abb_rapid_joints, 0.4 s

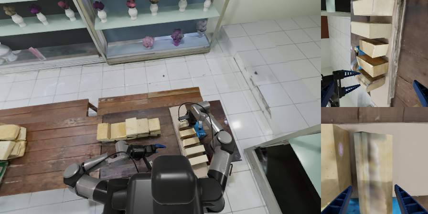R joints -73 -47 62 -54 92 -79 9, 484 -226 141, -3 14 -99, 98 22 0, 58. L joints -25 71 -37 -142 -100 -38 17, 244 15 258, 11 -81 -57, -18 55 -81, 101. Camera 74 8 1259, 45 0 -89, -2 -100 -1
T_ROB_R: MoveAbsJ [-73.5,-47.4,62.3,-53.6,91.8,-79.4,9.1], vmax, fine, tool0;
T_ROB_R: g_MoveTo 57.5;
T_ROB_L: MoveAbsJ [-24.9,70.9,-37.5,-142.3,-100.3,-38.3,16.8], vmax, fine, tool0;
T_ROB_L: g_MoveTo 100.7;

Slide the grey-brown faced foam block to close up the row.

T_ROB_R: MoveAbsJ [-78.0,-50.9,67.8,-56.0,85.9,-79.4,10.0], vmax, fine, tool0;
T_ROB_R: g_MoveTo 57.7;
T_ROB_L: g_MoveTo 101.0;
